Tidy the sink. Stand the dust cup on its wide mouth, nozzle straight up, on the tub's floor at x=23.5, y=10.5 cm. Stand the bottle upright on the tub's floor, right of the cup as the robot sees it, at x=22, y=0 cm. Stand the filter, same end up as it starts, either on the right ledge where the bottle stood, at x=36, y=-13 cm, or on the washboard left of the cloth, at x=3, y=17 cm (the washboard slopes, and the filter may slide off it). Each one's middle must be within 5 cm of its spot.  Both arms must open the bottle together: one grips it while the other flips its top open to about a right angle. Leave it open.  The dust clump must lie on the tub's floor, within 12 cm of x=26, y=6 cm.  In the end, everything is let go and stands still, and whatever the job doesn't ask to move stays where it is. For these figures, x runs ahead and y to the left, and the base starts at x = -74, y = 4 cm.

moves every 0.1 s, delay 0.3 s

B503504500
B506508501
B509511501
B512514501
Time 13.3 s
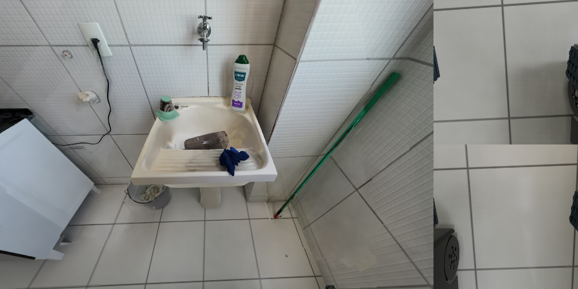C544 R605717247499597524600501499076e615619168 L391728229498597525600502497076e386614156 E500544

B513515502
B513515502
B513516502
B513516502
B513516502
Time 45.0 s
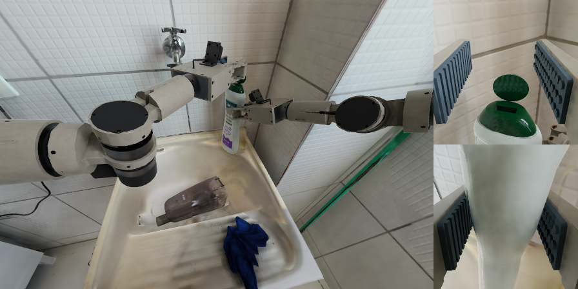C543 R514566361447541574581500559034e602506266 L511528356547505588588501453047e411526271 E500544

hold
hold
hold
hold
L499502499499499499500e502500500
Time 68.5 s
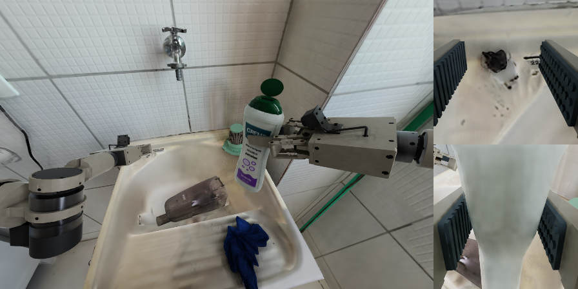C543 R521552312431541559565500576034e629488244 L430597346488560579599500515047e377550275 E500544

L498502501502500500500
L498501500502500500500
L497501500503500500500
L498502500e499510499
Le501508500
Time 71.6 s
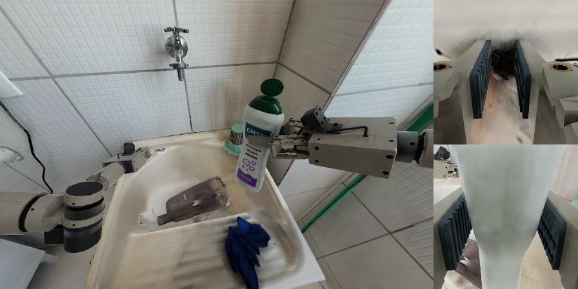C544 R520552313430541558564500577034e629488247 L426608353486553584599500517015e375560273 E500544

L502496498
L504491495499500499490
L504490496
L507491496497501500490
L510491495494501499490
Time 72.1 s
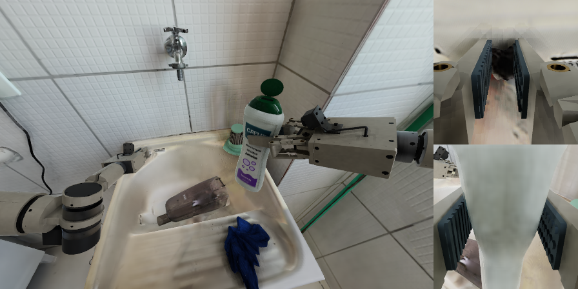C544 R520552313430541558564500577034e629488247 L426607353486553584599500517014e375560273 E500544

L510490495494500499490
L508492496496500499490
L508492496496501499490
L509492495494501499490
L511491495494500499490
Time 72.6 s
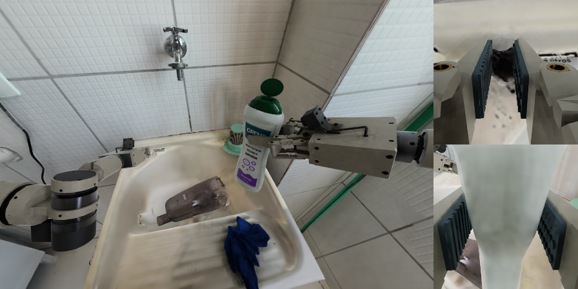C543 R521552312431541559565500576034e629488244 L431602349488560579599499516013e378554275 E500544

L509492496495500499490
L509492496495501499490
L509492496494501499490
L510491496494500499490
L509492496496500499490
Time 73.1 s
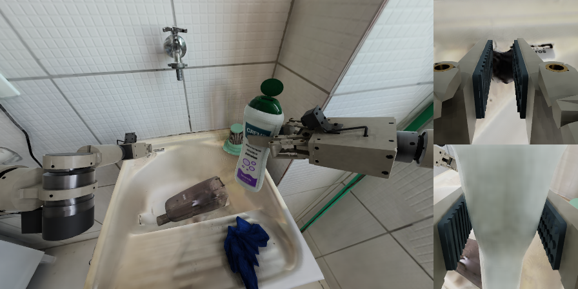C543 R521552312431541559565500576034e629488244 L435598346489569572599499516013e382548276 E500544

L505496498
hold
hold
hold
L504503499498500498490
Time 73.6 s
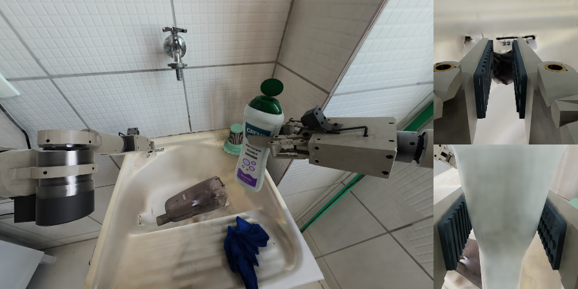C543 R521552312431541559565500576034e629488244 L439595344490574566599499516012e385544276 E500544

L508508496496499497490
L510509495495499497490
L510509496495499496490
L510509496496499496490
L510509495496500496490
L509509495495499496490
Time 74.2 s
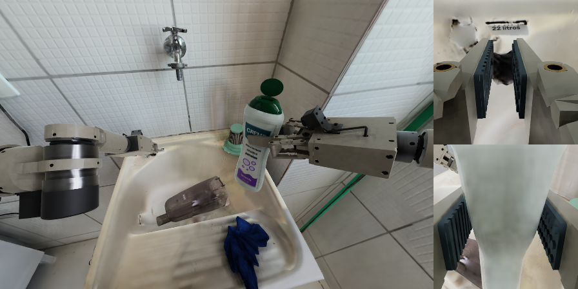C543 R521552312431541559565500576034e629488244 L442598342493579561598496517012e387544276 E500544

L509509496495499497490
L510509496496500496490
L509510496496499496490
L509510496495499496490
L510509496495499496490
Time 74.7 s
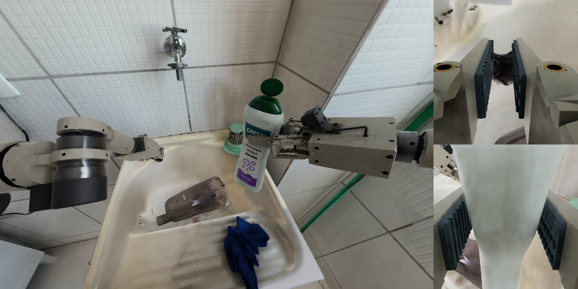C543 R521552312431541559565500576034e629488244 L447603340498584554598490519012e390546276 E500544

L505505498498499498490
L504506498498500498493
L507511497496500497500
L508512497496499497500
L507511497496499497500
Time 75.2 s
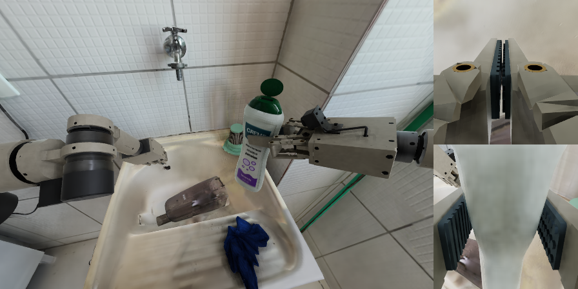C543 R521552312431541559565500576034e629488244 L451607338502587549597486521001e391548277 E500544

L500500500500500500500
L500500500500500500500
L502503499
hold
hold
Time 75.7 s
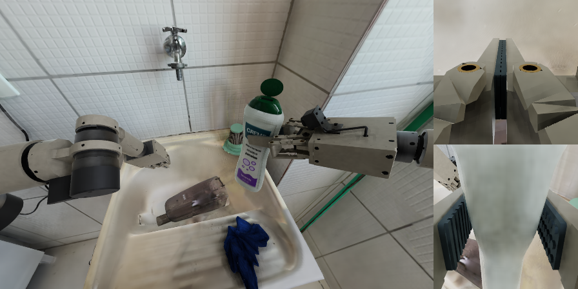C543 R521552312431541559565500576034e629488244 L454611337505590544596484523000e392550277 E500544

hold
L499503495499507501540
L497506490499513501540
L497505491499511501539
L497505491499511501520
L497506489499513501506
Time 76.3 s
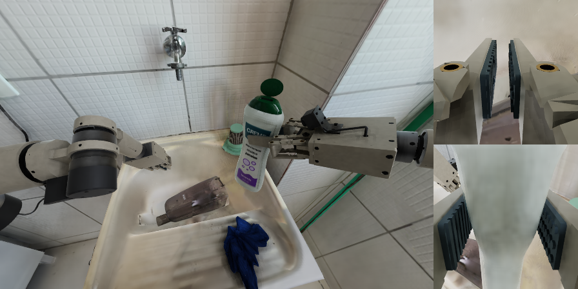C543 R521552312431541559565500576034e629488244 L454613335508590542597484516017e390551276 E500544

L497505491499511501500
L497505491499511501500
L496506489498514502500
L496505491498511501500
L497505491499511501500
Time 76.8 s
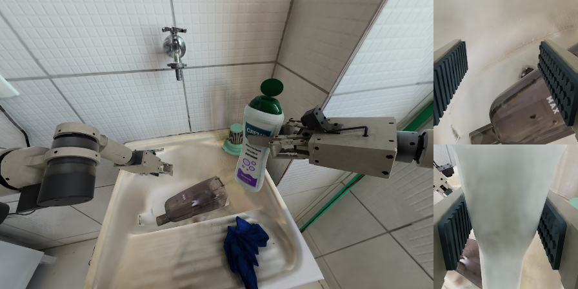C543 R521552312431541559565500576034e629488244 L452616329515591538599486494046e382553275 E500544

L497506489499514502500
L497505491499511501500
L497505491499511501500
L496506489498514501500
L497505491499511501500
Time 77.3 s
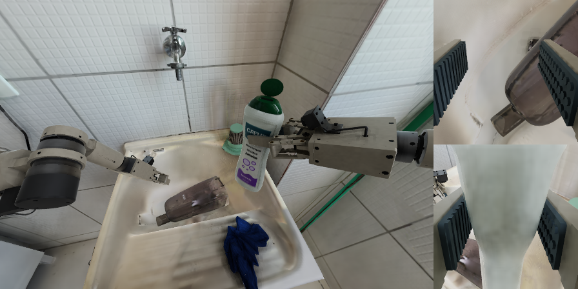C543 R521552312431541559565500576034e629488244 L450619324521593531595489470046e376555274 E500544

L497505491499511501500
L496506489498513501500
L497504491499511501500
L497504491499511501500
L497506490499513501500
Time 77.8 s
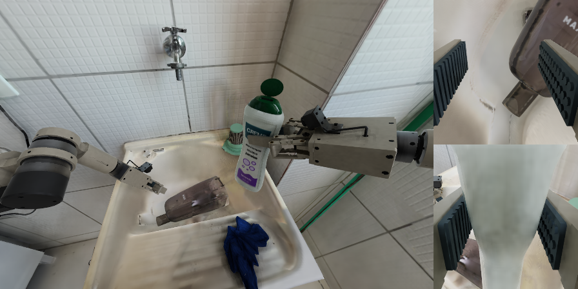C543 R521552312431541559565500576034e629488244 L449621319525594523586489451046e372556273 E500544

L497505491499511501500
L497504492499510501500
L497504492499510501500
L497504492499509501500
L498504494499508501500
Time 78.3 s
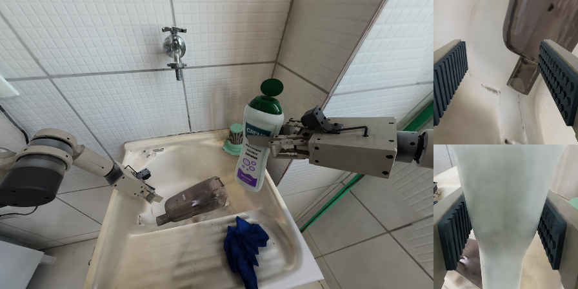C543 R521552312431541559565500576034e629488244 L447624313527595515573490433046e370558272 E500544

L498504494499507501500
L498503494499507501500
L498503495500506501500
L499503496500505501500
L499502496499505500500
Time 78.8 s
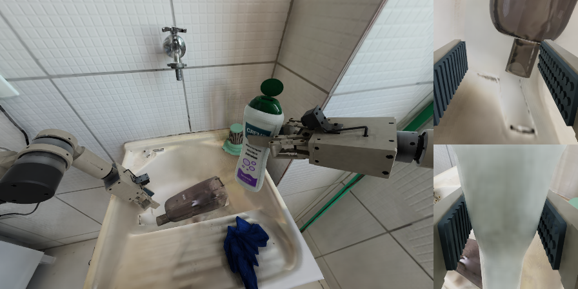C543 R521552312431541559565500576034e629488244 L446626309528596508560490420046e369558271 E500544

L498502496499505500500
L498502497500503501500
L499501498500503501500
L499501498500504500500
L499502498500503500500
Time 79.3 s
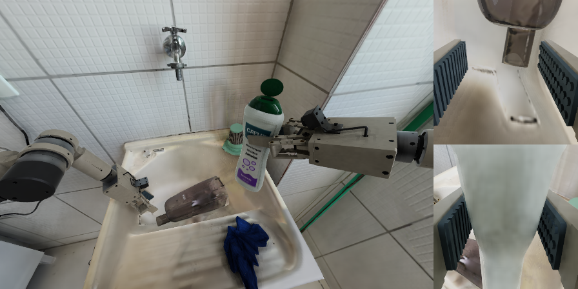C543 R521552312431541559565500576034e629488244 L445628307527596505552490415046e369559271 E500544

L500502497499502500500
L500501498499503500500
L499501498
L499501498500502501500
L499501498500503501500
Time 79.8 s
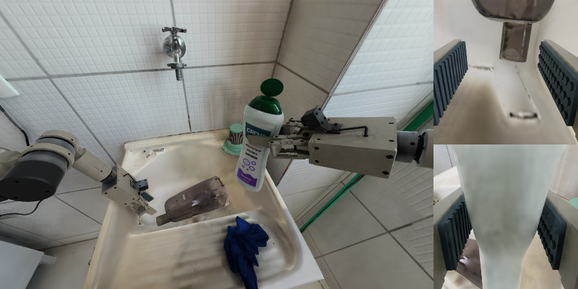C543 R521552312431541559565500576034e629488244 L444628305527596502547489412046e369559271 E500544

L499501498
L499501498500502500500
L500501498500503500500
L500501498
L499501498500502500500
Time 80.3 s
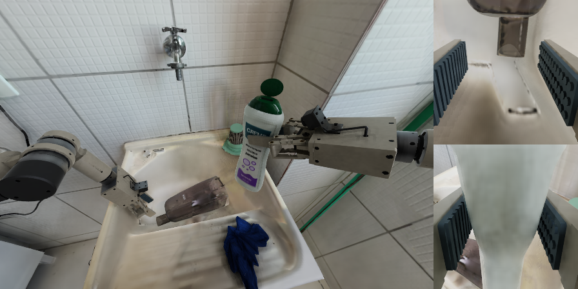C543 R521552312431541559565500576034e629488244 L444629304526596501543489410046e369559271 E500544

L499501498499503500500
hold
hold
hold
hold
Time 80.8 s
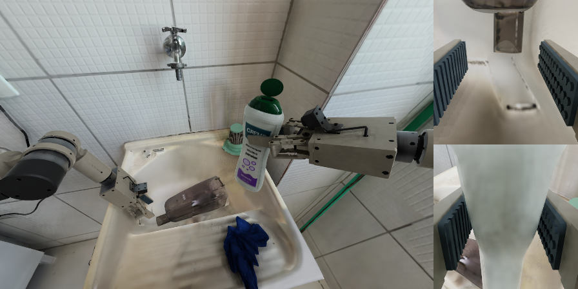C543 R521552312431541559565500576034e629488244 L444629303526596499539489408046e369560271 E500544

L502506500
L504512500
L503511500
L503511500
L504513499501500501500
L503510499
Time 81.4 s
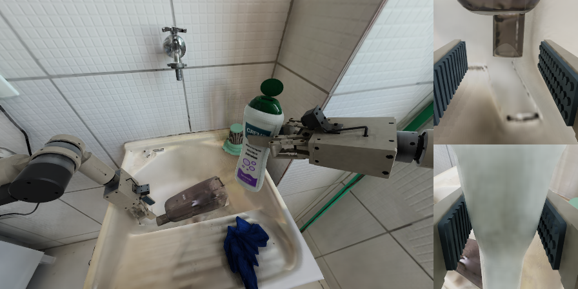C543 R521552312431541559565500576034e629488244 L445632303526596499538489408046e370561271 E500544

L503510499
L503513499
L503511499
L503511499
L504513499
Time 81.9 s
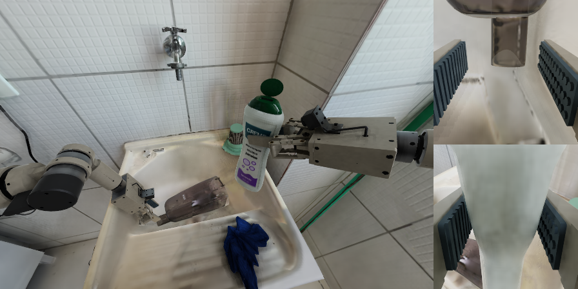C543 R521552312431541559565500576034e629488244 L447638303526597500538490408046e371564271 E500544

L503511498
L503511498
L503513499
L502509499
L502506499
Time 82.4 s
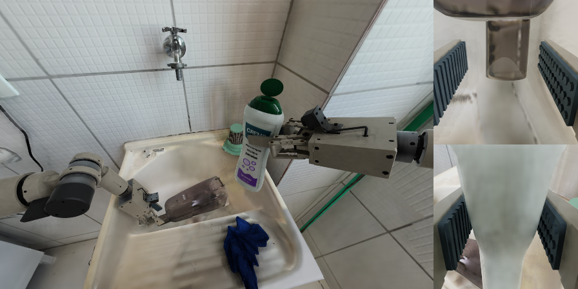C543 R521552312431541559565500576034e629488244 L448644303526597500538490408046e373567271 E500544

L502507499
L502508499
L502508500
L502508500
L501507499
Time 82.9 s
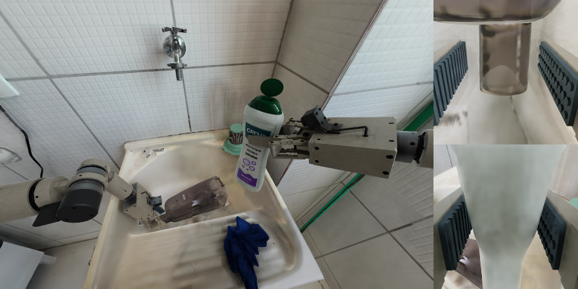C543 R521552312431541559565500576034e629488244 L450649302526597500538490408046e374570271 E500544

L501504499500500500460
L500502500500500500460
L500501500500500500466
L500500500500500500469
L500500500500500500469
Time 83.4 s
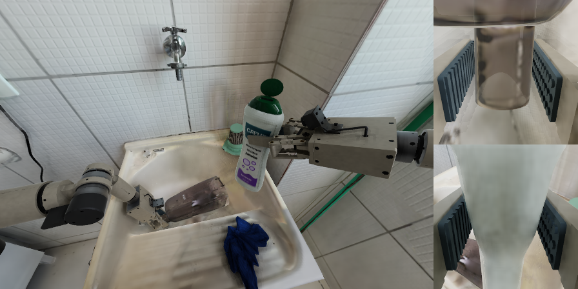C543 R521552312431541559565500576034e629488244 L451652302526597500539490408034e375571270 E500544

L500500500500500500469
L498495501499501502490
L497489502499501504490
L497486503500502505490
L497487504499502505490
L497488505502502506490
